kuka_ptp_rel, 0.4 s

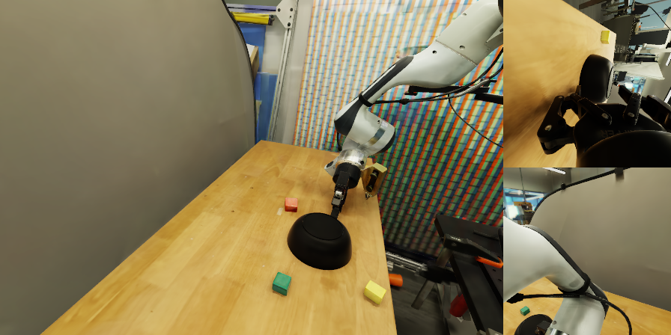R joints -55 57 20 -102 33 112 -60, 479 -121 54, 4 88 -47, 3 47 88, 82. Camera 459 462 463, 40 -80 -45, -89 -46 3

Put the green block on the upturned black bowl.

PTP_REL {A1 1.97, A2 -13.43, A3 2.63, A4 -11.94, A5 2.19, A6 7.23, A7 2.98}
GRIP(83.0)
